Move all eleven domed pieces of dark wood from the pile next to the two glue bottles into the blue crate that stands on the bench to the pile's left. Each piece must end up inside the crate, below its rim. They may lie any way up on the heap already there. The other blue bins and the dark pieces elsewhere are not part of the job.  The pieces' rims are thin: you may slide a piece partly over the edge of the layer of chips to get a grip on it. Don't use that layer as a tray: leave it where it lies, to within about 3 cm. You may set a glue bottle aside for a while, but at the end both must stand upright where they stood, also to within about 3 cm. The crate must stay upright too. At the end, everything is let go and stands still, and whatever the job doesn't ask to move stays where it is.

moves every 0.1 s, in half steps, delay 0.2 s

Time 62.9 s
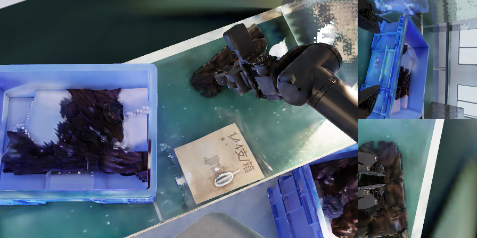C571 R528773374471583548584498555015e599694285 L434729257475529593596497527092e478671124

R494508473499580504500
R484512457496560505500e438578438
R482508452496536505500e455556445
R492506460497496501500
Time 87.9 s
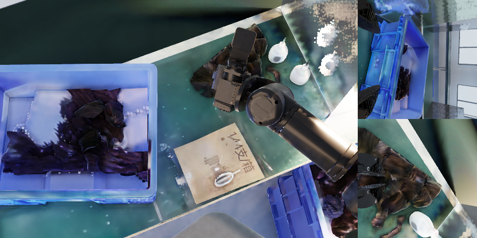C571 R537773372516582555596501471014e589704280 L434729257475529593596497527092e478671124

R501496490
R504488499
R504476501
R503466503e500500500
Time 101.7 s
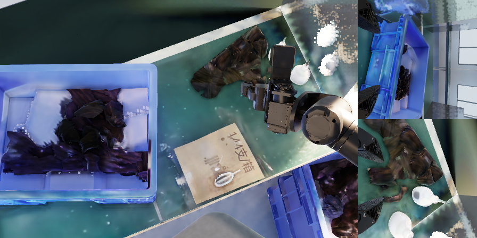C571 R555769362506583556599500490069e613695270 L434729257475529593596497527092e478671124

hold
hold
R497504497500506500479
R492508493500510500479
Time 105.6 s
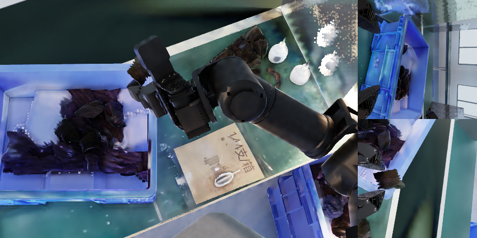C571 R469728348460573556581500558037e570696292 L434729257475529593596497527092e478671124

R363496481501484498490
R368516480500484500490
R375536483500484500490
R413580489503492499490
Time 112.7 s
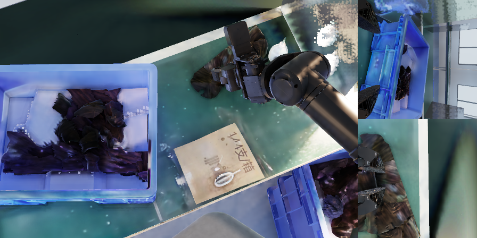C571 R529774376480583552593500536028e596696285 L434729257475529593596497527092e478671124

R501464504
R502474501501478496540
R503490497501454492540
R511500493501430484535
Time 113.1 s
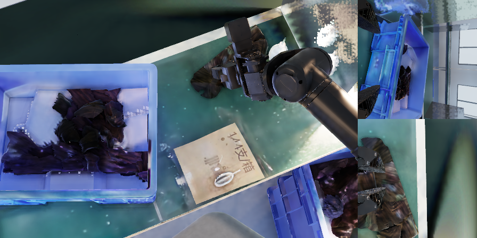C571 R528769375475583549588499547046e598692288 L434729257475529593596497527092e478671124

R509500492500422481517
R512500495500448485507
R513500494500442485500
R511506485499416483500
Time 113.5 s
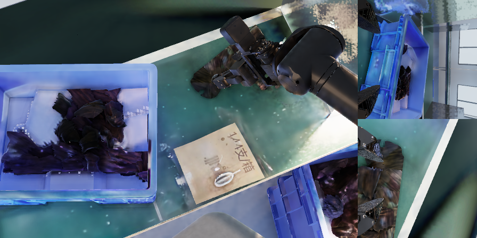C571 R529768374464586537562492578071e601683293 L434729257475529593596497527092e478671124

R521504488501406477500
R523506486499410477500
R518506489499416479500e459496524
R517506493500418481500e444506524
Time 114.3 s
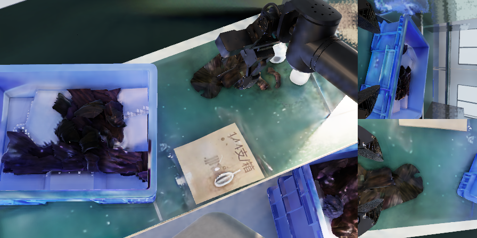C571 R532769369468594493455491589071e591676302 L434729257475529593596497527092e478671124

hold
hold
hold
R500506500502504501488
R502510501502508501488
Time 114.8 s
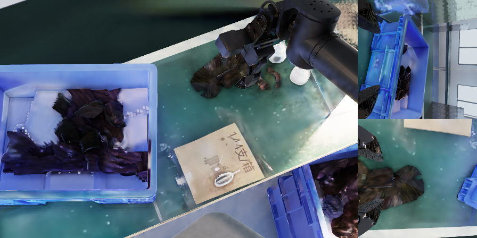C571 R532769369469595493455492589071e590676302 L434729257475529593596497527092e478671124

R503522499502508501490
R500532500501508503500
R499528497
R499520497
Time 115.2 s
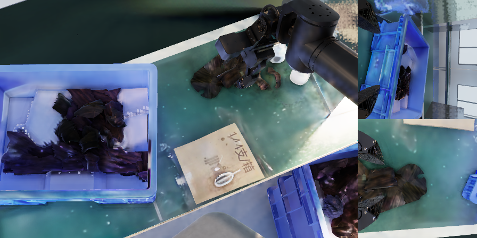C571 R533774369468595496460490591060e590678301 L434729257475529593596497527092e478671124

R499506497502502501493
R502500494504502501493
R503496490503500503487
R505498491503500503490
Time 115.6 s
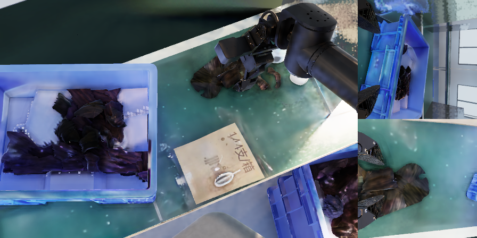C571 R533776368468595498461489591054e591679300 L434729257475529593596497527092e478671124

R501498496502500501478
R499498497500500500482
R499500497500500500487
R499500497499500502487
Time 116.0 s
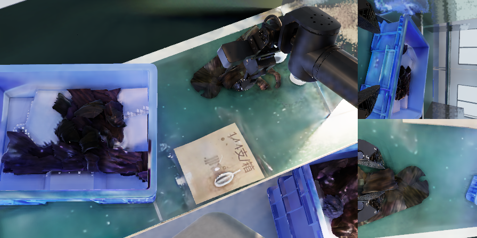C571 R534775368467594499461488591043e594678300 L434729257475529593596497527092e478671124

R500500500499500502487
hold
hold
hold
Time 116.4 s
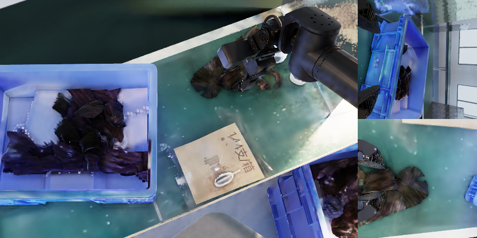C571 R534775368467594499461488591043e594678300 L434729257475529593596497527092e478671124

hold
R500496500
R500492500
R498472499
R496456499
R480438496500508506490
R469432486499516510490
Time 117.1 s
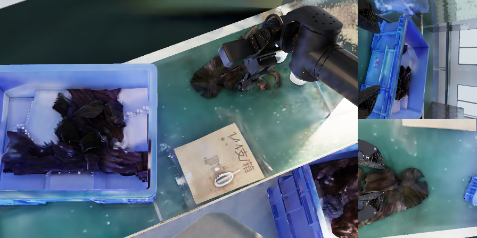C571 R534771367467594498461488592043e597676299 L434729257475529593596497527092e478671124

R441420468496528520490
R422414456493538527490
R413412449495540530490
R415412450495540530490e531510474
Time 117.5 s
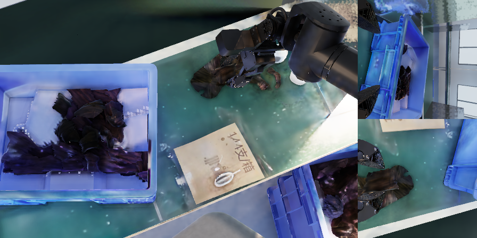C571 R524756362456590504485489598043e604673296 L434729257475529593596497527092e478671124

R418414448493540529490e521522475
R415416450494542532490
R413424449495544530490
R411434444493542529490
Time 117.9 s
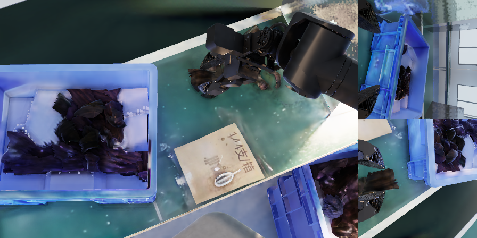C571 R508740353441579517519493598043e607677292 L434729257475529593596497527092e478671124

R397450435496538518490
R388462430498534506490e372612492
R368470420499532504490e335614485
R362476420499536504490e328596472
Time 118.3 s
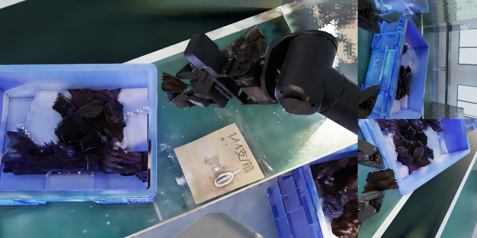C571 R490731341441574532547499588043e597690289 L434729257475529593596497527092e478671124

R362502413497542501490e334582455
R355522403496546499490e333572438
R378574404488530492490e371546450
R409614418482506486490e419518472
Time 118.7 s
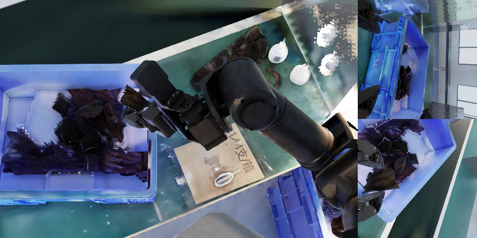C571 R468729331451572549570498572043e572704284 L434729257475529593596497527092e478671124

R466614470487500483490
R485592489489500488490
R492562498492502491490
R495540496496500494490e499488516
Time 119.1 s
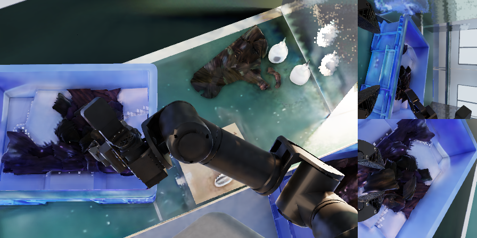C571 R456752320460582541572500569043e558708280 L434729257475529593596497527092e478671124

R494514498498500499514e505488518
R501506503501498498514
R499500502500500500512
R500500500500500500505
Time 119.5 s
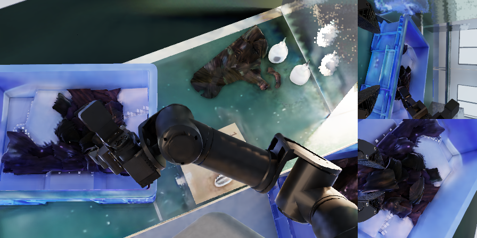C571 R455755320461583540572500569051e558708281 L434729257475529593596497527092e478671124

hold
hold
hold
hold
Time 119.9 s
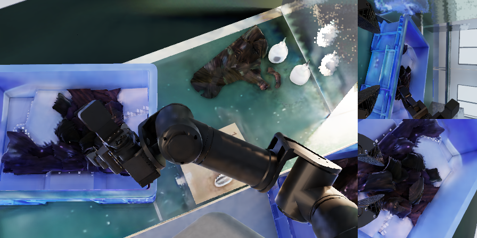C571 R455755320461583540572500570055e558707281 L434729257475529593596497527092e478671124

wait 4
R501488503502500501500
R503476503503500503500
R506446508508500507500
R512424514511500510500
R530406531514500515500e551484525
R553400551516502516500e571478529
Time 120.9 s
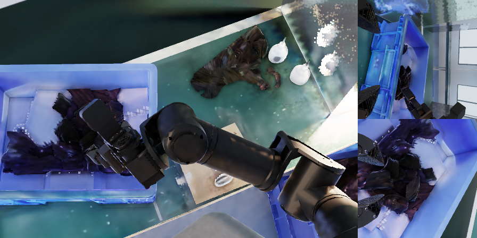C571 R456746321458579544572500570055e562707282 L434729257475529593596497527092e478671124

R582430579512510508500
R596462588505514504500
R606486595502516501506
R607494593501514503506
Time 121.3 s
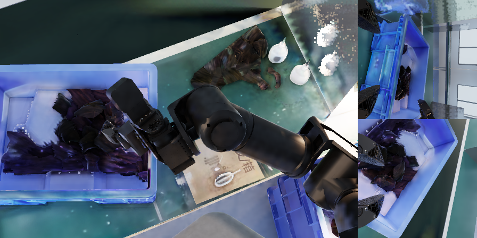C571 R471733334455573551575500566055e575703286 L434729257475529593596497527092e478671124

R608502594502514501506
R612504597502516501500e562484491
R608518594500518500500e549490486
R609530592498520499500
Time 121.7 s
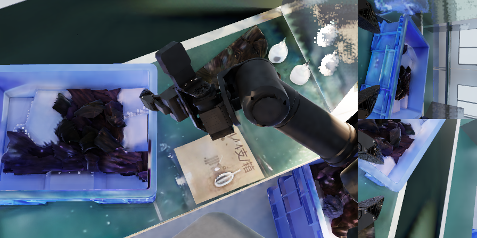C571 R492732352459572556581500559061e589698287 L434729257475529593596497527092e478671124

R606548589493522496500
R602558588491524495500
R596566581489524494500
R596570579489524494500
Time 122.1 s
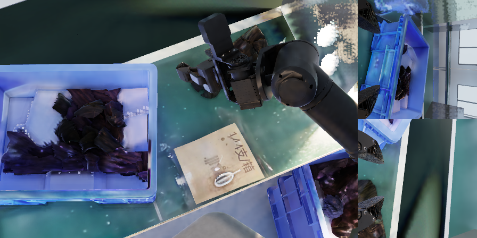C571 R513742370469575558588501547062e596696286 L434729257475529593596497527092e478671124

R593570578491524495500e482500511
R591572576489524494500e474498515
R571560561490520497500
R562546556492516498500
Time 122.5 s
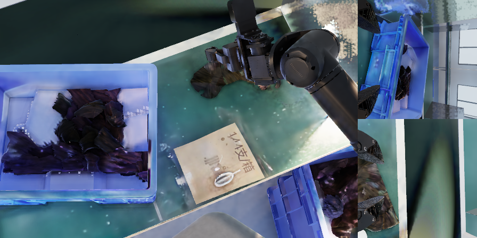C571 R532757385481581556595501531062e595694288 L434729257475529593596497527092e478671124

R538532533494510498500
R524518523498506499500
R505508510
R503504503
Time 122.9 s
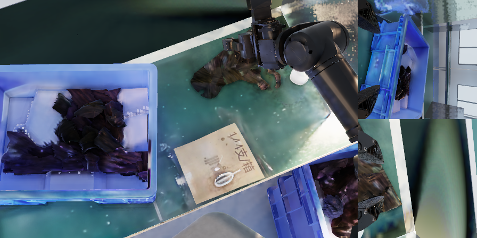C571 R541763394486583555597500523062e591693291 L434729257475529593596497527092e478671124

hold
hold
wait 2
R499504504503498499460
R498508508506496500460
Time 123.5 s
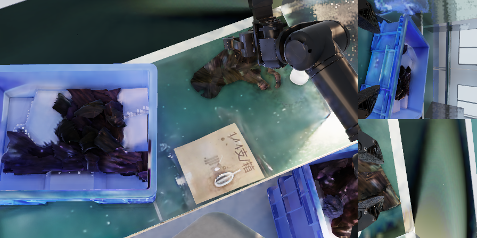C571 R541764394487583555597500523062e591693291 L434729257475529593596497527092e478671124

R496520511513490504460
R499532516519486506476
R505546510510490501488
R503552503503496499495
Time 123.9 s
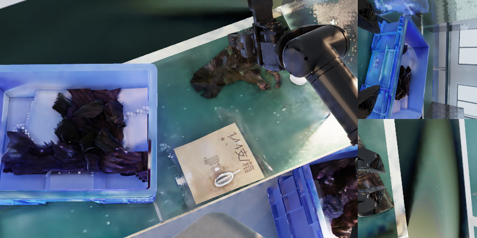C571 R540766398480576562596501529017e592694290 L434729257475529593596497527092e478671124

R501534504
R497522501
R501510498
R501506492
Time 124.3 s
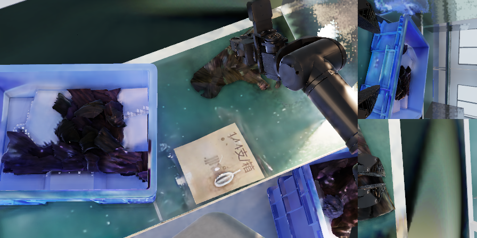C571 R540773399479575563595500531013e592696288 L434729257475529593596497527092e478671124

R504504482500502500500
R509504478
R510504476498504499500
R510504476
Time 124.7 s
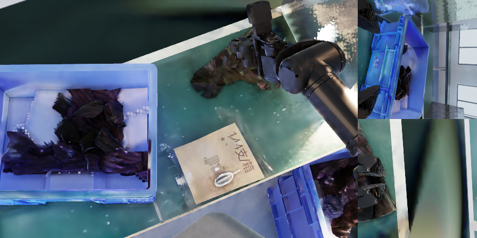C571 R540773397480575563595500530013e593696287 L434729257475529593596497527092e478671124

R508504475498504499500
R510506474
R509506473
R510506474498504499500
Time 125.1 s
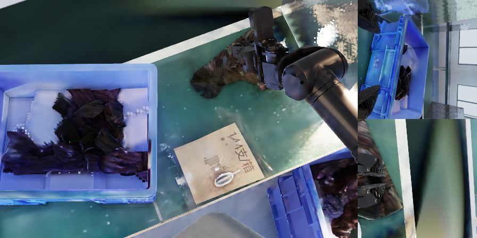C571 R542773392482575564596500528013e596698283 L434729257475529593596497527092e478671124

R510508474e510514476
R509508473498504499500
R509508471
R507508471
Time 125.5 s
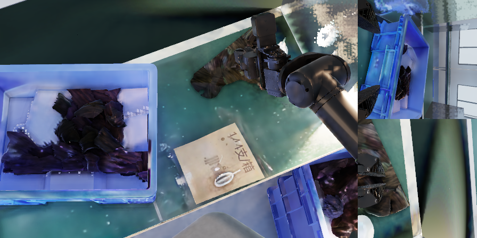C571 R543773389483575564597500525013e598699280 L434729257475529593596497527092e478671124

R509510471498502499500
R512510470498504499500
R510510470
R510510470498504499500
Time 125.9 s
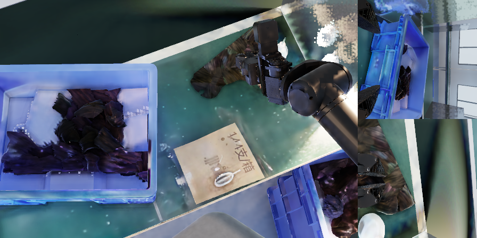C571 R544773385484574565597500524013e601700277 L434729257475529593596497527092e478671124

R510510470
R510512470496502499500
R512512470496504499500
R512512470
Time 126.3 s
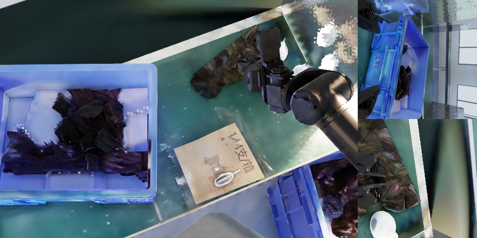C571 R546772380486574566598500521013e604701273 L434729257475529593596497527092e478671124

R510512468
R510512468496502499500
R510512468496504499500
R510512468
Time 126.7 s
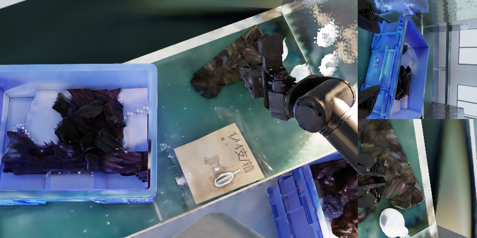C571 R547772376487574566598500519013e606701270 L434729257475529593596497527092e478671124

R509512471
R507512477496502499500
R504502487
R502494492
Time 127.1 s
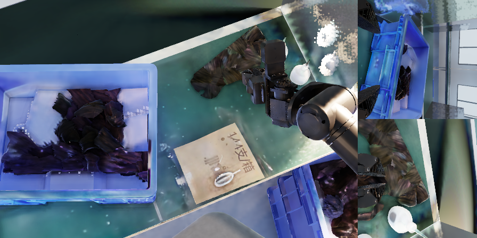C571 R548772373488575566598500518013e608701268 L434729257475529593596497527092e478671124

R501480496
R502468501
R508478494492496499540
R513498485482490496540e503488516
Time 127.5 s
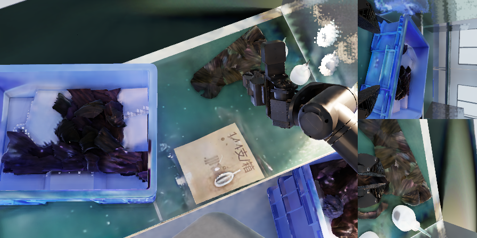C571 R548770371489576564598500518013e608701268 L434729257475529593596497527092e478671124

R514502490484492497540e499492516
R508498496490496499540
R503498497496498499530
R504498501500500500519
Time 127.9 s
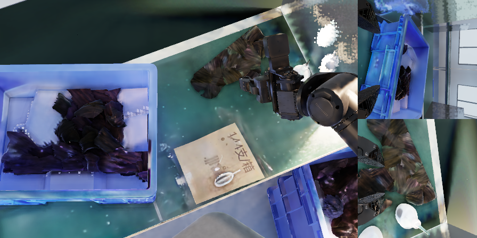C571 R550770368487583555597500524067e609699271 L434729257475529593596497527092e478671124

R500500500500500500507
hold
hold
hold
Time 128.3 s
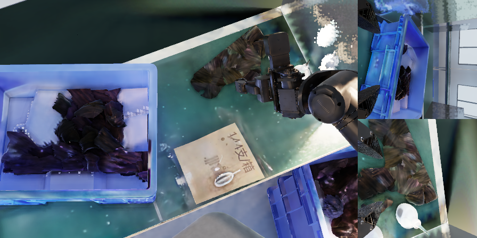C571 R550770368487583555597500524080e609698271 L434729257475529593596497527092e478671124

hold
R503502499502496501489
R503502497506494502489
R506508494511484504491
R504514489517476506500
